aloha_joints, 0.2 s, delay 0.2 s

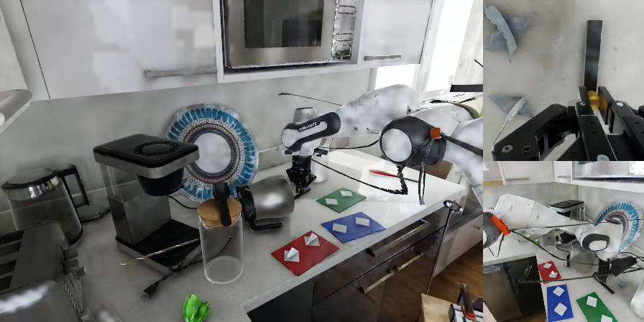R joints -31 41 -7 -76 6 117 -114, 602 -428 29, 0 0 -100, -97 25 0, 16. Camera 281 533 576, 49 -78 -38, -85 -52 -3
[-0.535, 0.709, -0.116, -1.321, 0.107, 2.036, -1.997, 0.18]

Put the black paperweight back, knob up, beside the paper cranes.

[-0.530, 0.697, -0.121, -1.315, 0.099, 2.015, -1.990, 0.45]
